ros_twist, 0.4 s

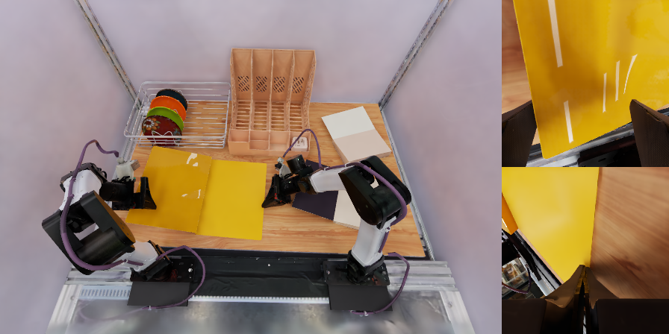R 235 -24 14, 0 76 -64, -1 -64 -76, 0. L 197 400 76, 31 -32 -89, -6 -95 32, 84. Camera -108 14 855, 51 2 -86, 1 -100 -1

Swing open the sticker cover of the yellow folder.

right_twist: {linear: {x: -0.001, y: -0.010, z: 0.054}, angular: {x: 0.00, y: 0.00, z: 0.00}}
right_gripper: {position: 0.000}
left_twist: {linear: {x: -0.003, y: -0.002, z: -0.001}, angular: {x: -0.01, y: -0.01, z: 0.01}}
left_gripper: {position: 0.083}
